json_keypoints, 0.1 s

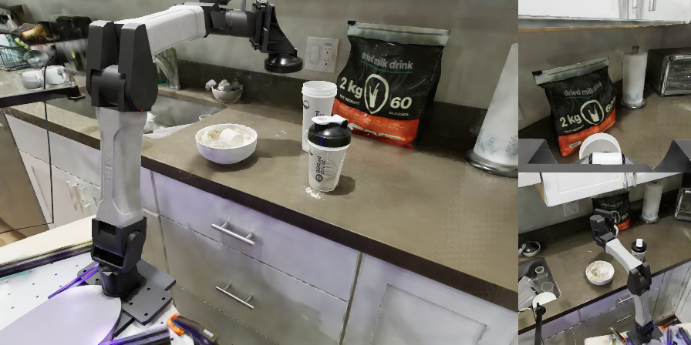R 517 -50 286, 70 -71 -10, -71 -70 -5, 40. Camera -235 -456 427, 73 47 -50, 55 -84 1
{"arm": {"points": [433.4, 34.5, 297.9, 538.7, -29.5, 287.0, 495.8, -71.4, 284.0]}}

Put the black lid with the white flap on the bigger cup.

{"arm": {"points": [436.1, 39.6, 282.2, 521.7, -43.7, 266.1, 506.6, -56.8, 266.0]}}
